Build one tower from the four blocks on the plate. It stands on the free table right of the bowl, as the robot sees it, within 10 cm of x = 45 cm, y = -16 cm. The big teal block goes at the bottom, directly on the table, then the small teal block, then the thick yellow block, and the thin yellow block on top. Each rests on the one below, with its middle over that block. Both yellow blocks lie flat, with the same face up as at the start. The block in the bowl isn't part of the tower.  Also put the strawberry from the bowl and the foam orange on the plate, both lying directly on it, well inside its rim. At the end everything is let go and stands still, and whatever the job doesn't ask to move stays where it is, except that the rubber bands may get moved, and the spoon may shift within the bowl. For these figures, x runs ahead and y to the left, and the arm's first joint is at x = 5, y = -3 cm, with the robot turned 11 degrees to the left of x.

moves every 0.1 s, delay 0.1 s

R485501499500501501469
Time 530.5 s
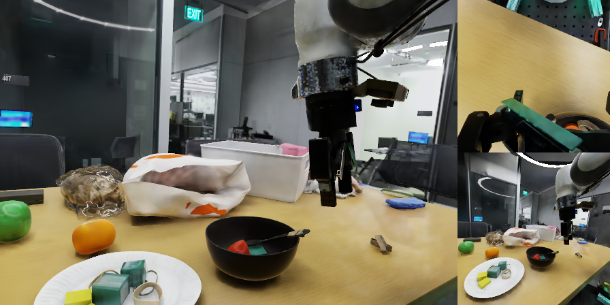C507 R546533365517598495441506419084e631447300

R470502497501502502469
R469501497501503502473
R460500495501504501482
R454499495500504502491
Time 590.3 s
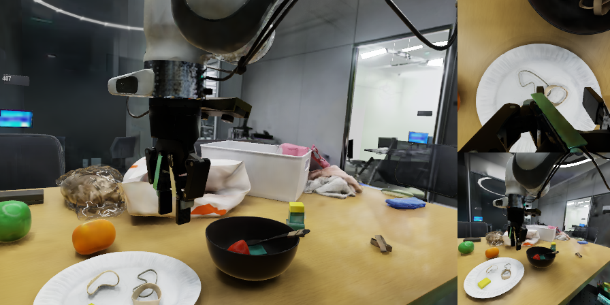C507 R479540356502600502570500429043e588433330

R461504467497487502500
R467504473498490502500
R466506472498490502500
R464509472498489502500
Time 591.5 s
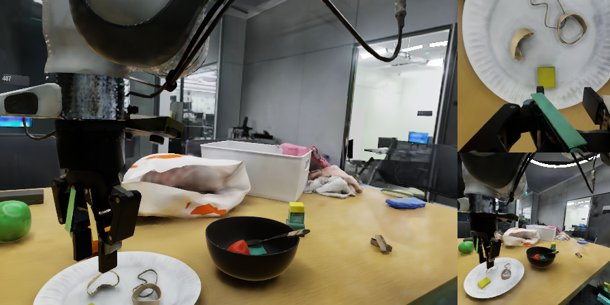C507 R461550336503600500587498450043e569437332

R492512502500495503500
R493511502500495503500
R494511502501496503500
R494511502501496503500
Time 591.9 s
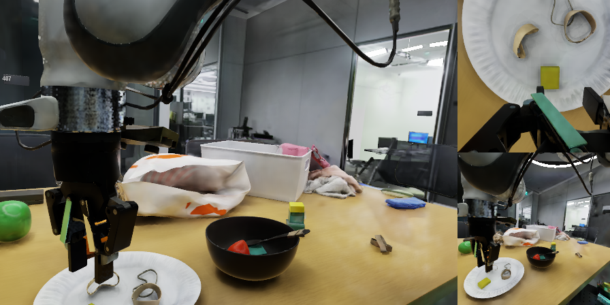C507 R460553336503600500588497453043e567438332

R495511502501496503500
R496508502501497503500
R496505502501498503500
R497503502501498503500
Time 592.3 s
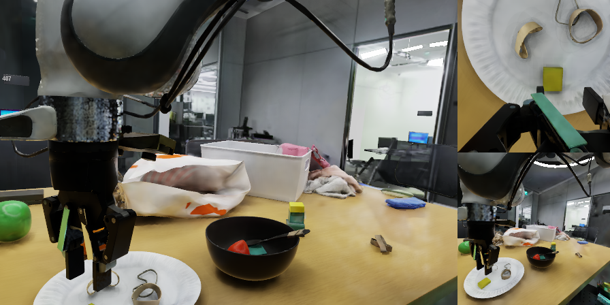C507 R459555336503600500589497455043e566438333

R497502502500498503500
R497502502500498503500
R497502502500498503500
R499502502
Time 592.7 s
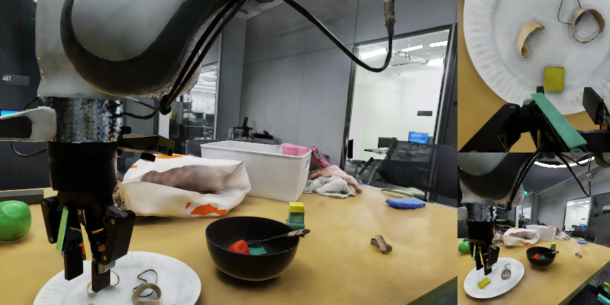C507 R459555336502600500590498456043e565438333

R500502502
R501501502
R501500502
R501499502
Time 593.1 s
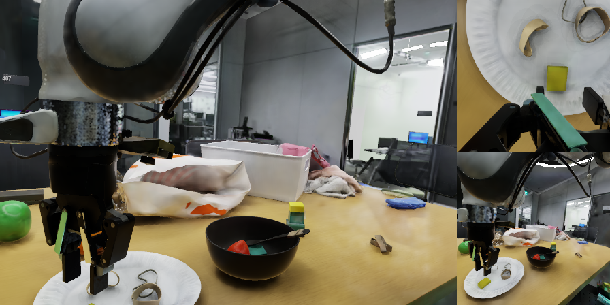C507 R458556336500600500590500457043e565438333

R501498501
R501498500
R501498500
R501498500
R501498500
R501498500
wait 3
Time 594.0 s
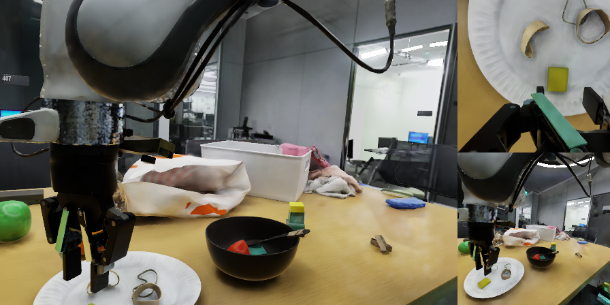C507 R458555337500600500590500457043e566438333

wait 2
R501510500
R501518500
R500521500
R497523500
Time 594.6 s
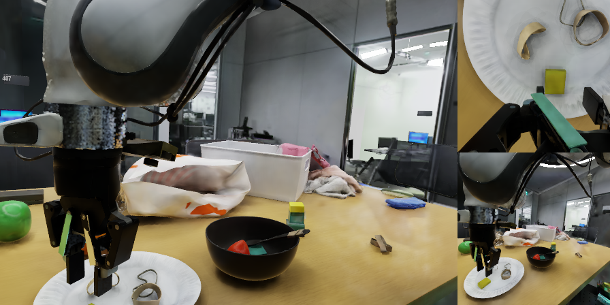C507 R460558337501600500590499457043e565438333

R495523501
R494521501
R494519501
R494516501
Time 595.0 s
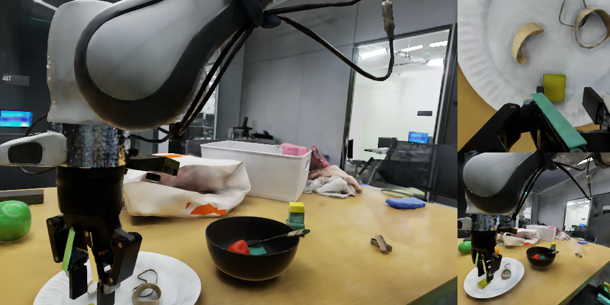C507 R460562336501600499590499457043e564439333

R493515501
R493514502
R493515502
R494513502
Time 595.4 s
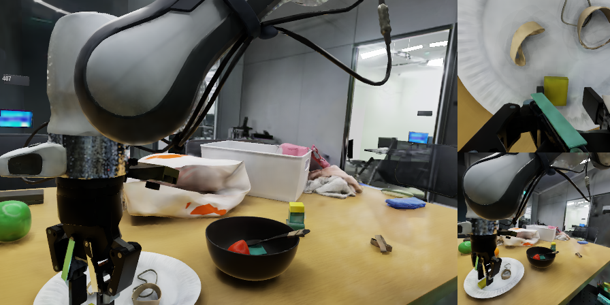C507 R460565336501600499590499457043e562440333

R494511502
R494508502
R494507502
R494506502
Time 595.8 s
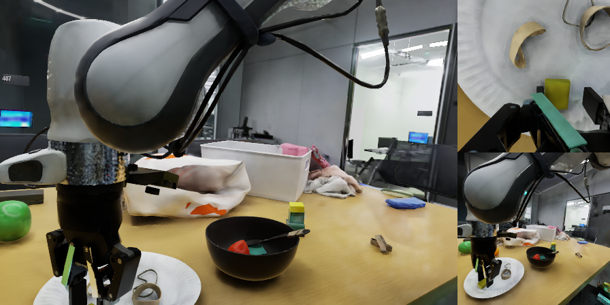C507 R460566336501600499590499457043e561440334

R494506501
R495506501
R495504501
R496502500
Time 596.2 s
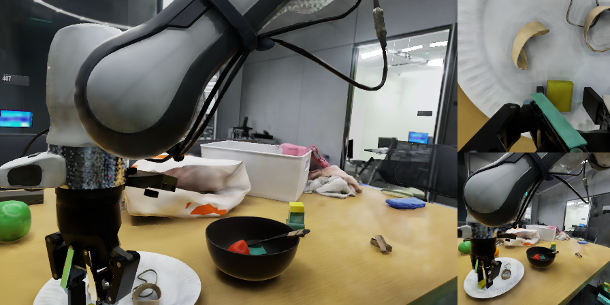C507 R460568337500600500591500458043e561440334

R496499500
R496498499
R497498499
hold
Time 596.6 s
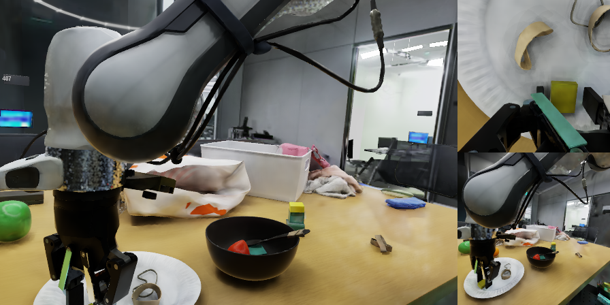C507 R458568337500600500590500457043e560441334

hold
R502500499
R502500499
R502500499
R502499499
R502499499
R502499500
R502499500
hold
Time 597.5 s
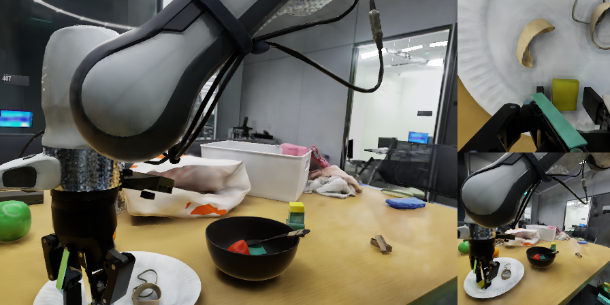C507 R458568337500600500590500457043e560441334

hold
hold
hold
R500499500500500500460
R500499500500500500460
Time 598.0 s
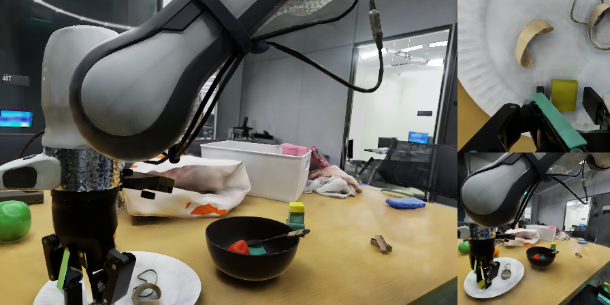C507 R458568337500600500590500457039e560441334

R500500500500500500460
R501500500500500500469
R501500500500500500474
R501500500500500500474
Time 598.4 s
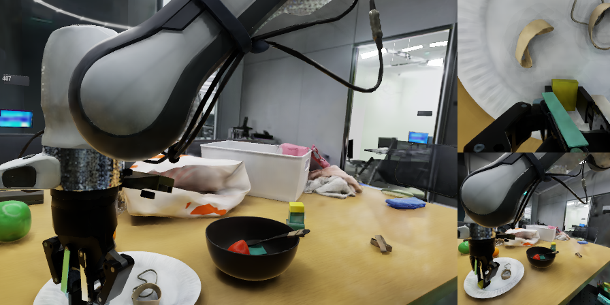C507 R458568337500600500590499457026e560440334

R501500500500500500474
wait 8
R501483501
R501467501
R506445506500507501490
R511430511500513501490
R524431522500518501490
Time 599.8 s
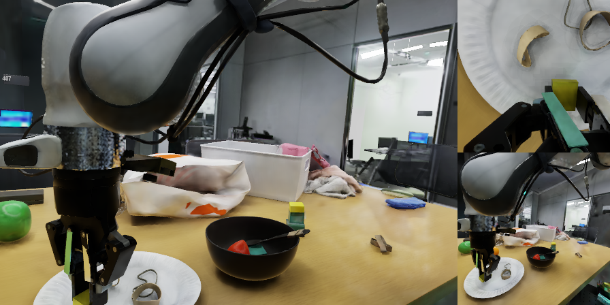C507 R459560338501600501589499454026e564439333

R535438530499520501490
R540457532497519501490
R542474531497517501490
R541486528496516502490
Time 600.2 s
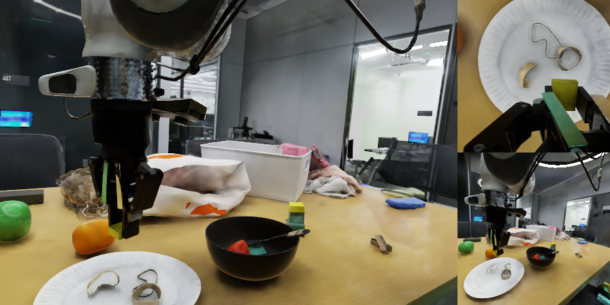C507 R467541349501600503579501438026e578435331

R531494517496512502490
R530497516496511502490
R531498517497511502490
R534498522497513502490
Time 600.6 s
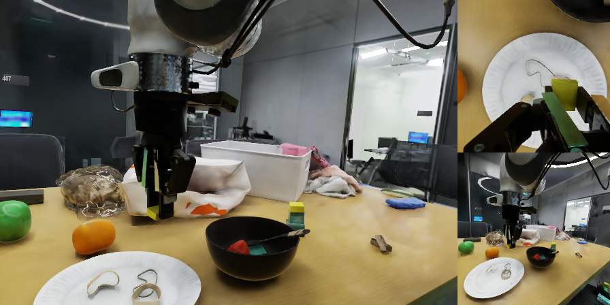C507 R478538359502600503569501428026e587433330

R528498517497510502490
R529498519497511502490
R531499520497511502490
R534499524497513502490
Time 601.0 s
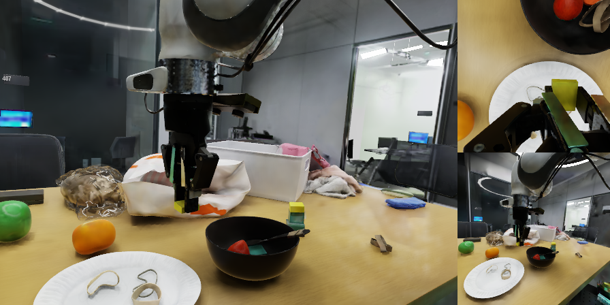C507 R487538367502600503560501420026e593433329

R528499519497510502490
R528499520498510502490
R529499521498511502490
R533500525498512502490
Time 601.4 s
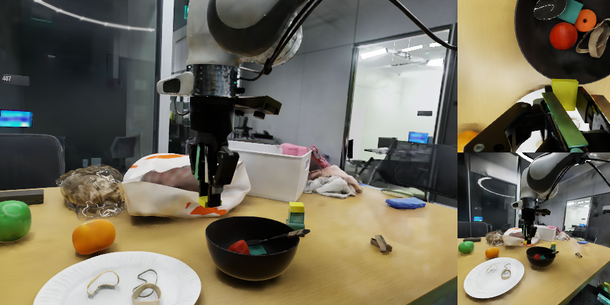C507 R496538375502600502551500414026e598433328

R527499520498510502490
R528499522499510502490
R529499523500511502490
R533499527500512502490
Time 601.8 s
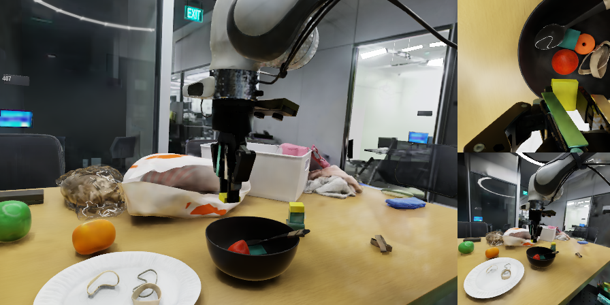C507 R503538382502600500542500409026e601433327

R527500522500509502490
R528499524500509502490
R529499525500510502490
R533500529500512501490
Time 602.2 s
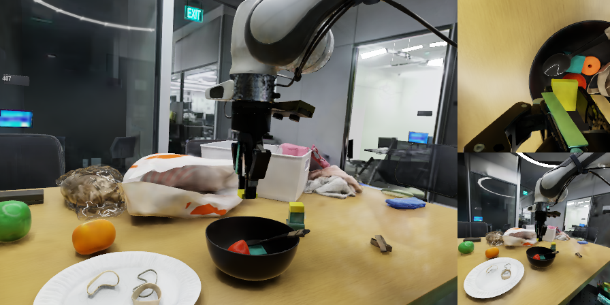C507 R512538390502600500531500405026e604433325

R527500523500509501490
R527500523500510501490
R528500524500510502490
R532500528500512502490
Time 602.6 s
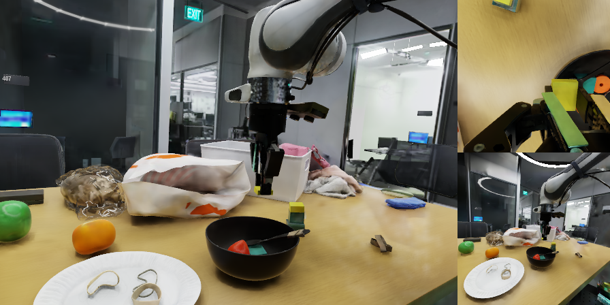C507 R521538399502600501521500402026e606434324

R526500523500509502490
R526501524500509502490
R527503525500510501490
R530503529500511501490
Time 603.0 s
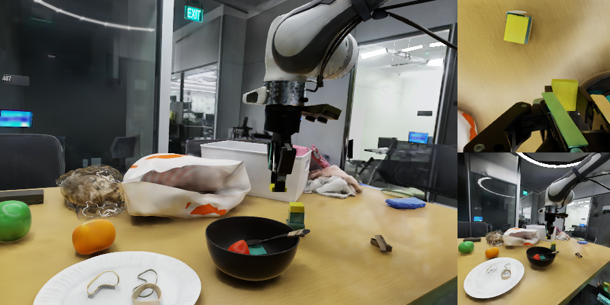C507 R530538407501600500509500400026e607434324

R524503525500509501490
R523506526500509501490
R520508526500508501490
R519509527500507501490
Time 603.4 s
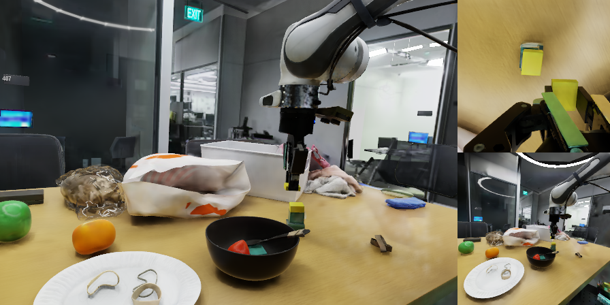C507 R539539413502600499499499400026e607434324

R513508525501506501490
R507512522501503502490
R502514519
R500515517
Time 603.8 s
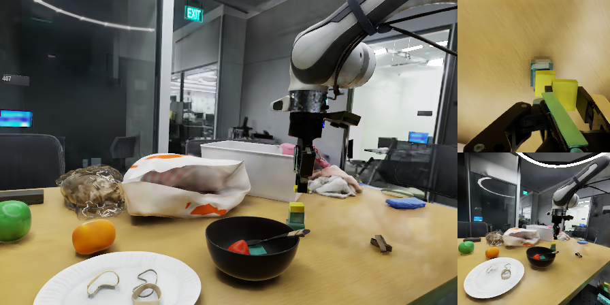C507 R545541418501600499492499400026e606434326

R499515515
R499514513
R498514511502498501490
R498512509502498502490
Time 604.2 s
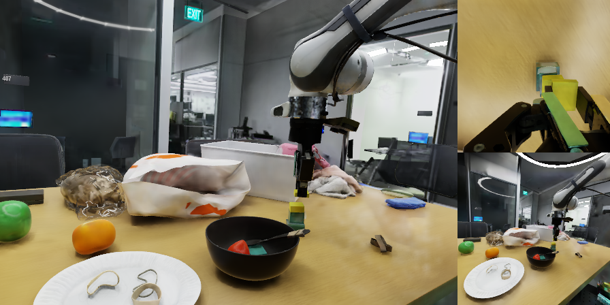C507 R545544420502600498491499400026e605433328

R498512508502498502490
R498513507502498502490
R498512507502498502490
R498510507501498502490
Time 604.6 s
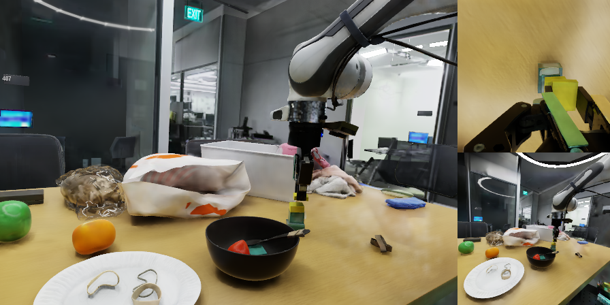C507 R545546420502600499491499400026e604433328

R498507507501498502490
R498506507502498502490
R498505508502498502490
R498505507502498502490
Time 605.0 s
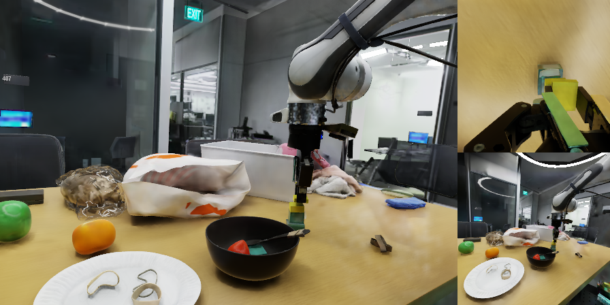C507 R545547420502600499491499400026e603433329

R498504506
R499503503
R498502501
R498500500
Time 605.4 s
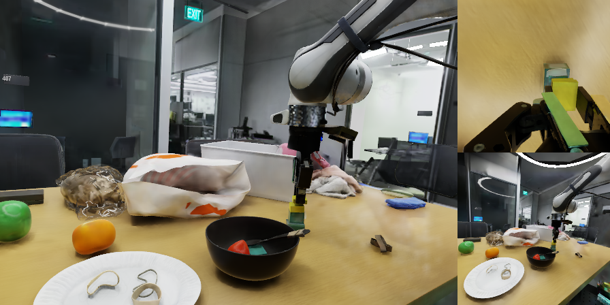C507 R545549422501600500492500400026e603433330

R498500499
R498499499
R498499499
hold
hold
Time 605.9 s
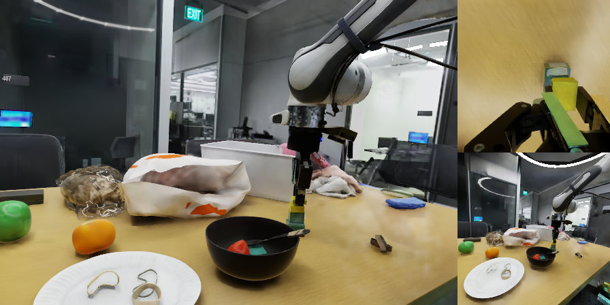C507 R545549422501600500493500400026e603433330

hold
hold
R500499500500500500529
R500499500500500500529
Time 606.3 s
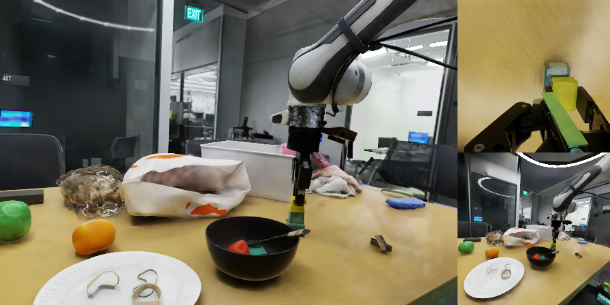C507 R545549422501600500493500400026e603433330

R500499500500500500528
R500499500500500500520
R500499500500500500512
hold
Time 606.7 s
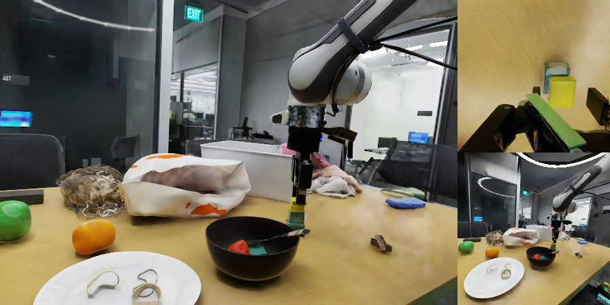C507 R545549422501600500493500400055e603433330

hold
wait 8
R500493499
R500487499
R492479489499497500500
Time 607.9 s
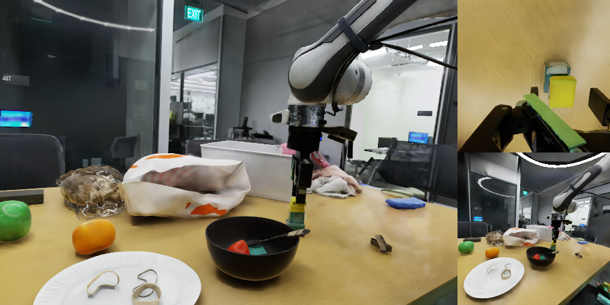C507 R544548422500600501493501400055e604433329

R484473477499493499500
R476476467499489499500
R472482461499486499500
R472489459499485499500
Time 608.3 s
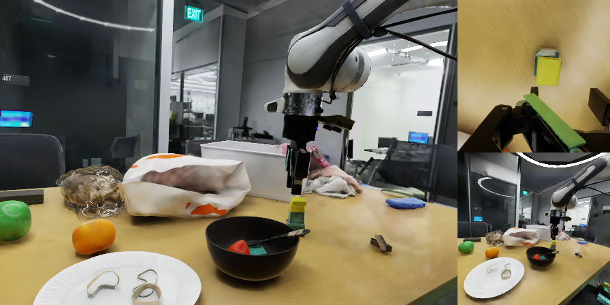C507 R539541417500600501500501400055e606434327

R473496458499484499500
R474500456498483499500
R475502456498483499500
R475502456498483499500
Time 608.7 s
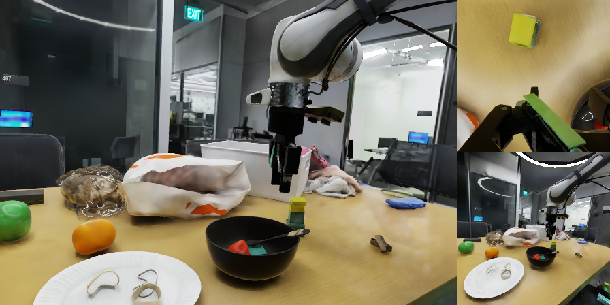C507 R528539405500600502519502402055e609434324

R474503455498484500500
R474503455497484500500
R474504456497484500500
R477505459497485500500
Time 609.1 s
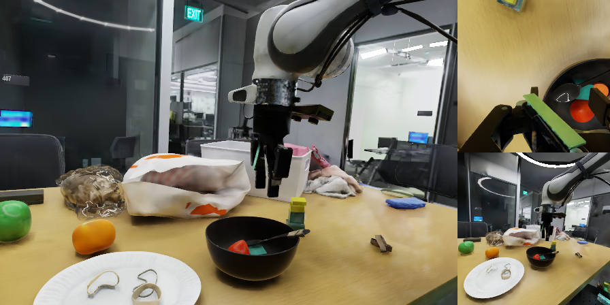C507 R520539396500600503533502406055e610434324

R480506464497487500500
R484506469497489500500
R489506477497492500500
R491508481497494500500
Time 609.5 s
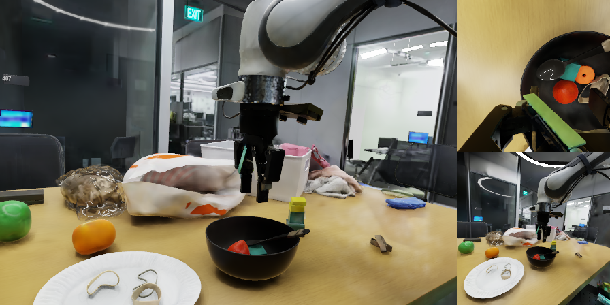C507 R513539386500600502546502411055e609434325

R493510484497495500500
R493511485498495500500
R493512486498496500500
R492512487498496500500
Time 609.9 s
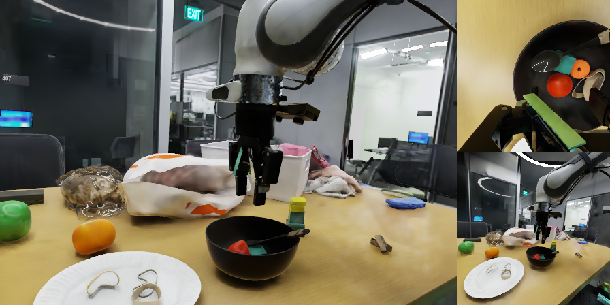C507 R512539383501600502550501414055e609434325

R491512488498496500500
R491512488498496501500
R491512489498497501500
R493510491498498501500
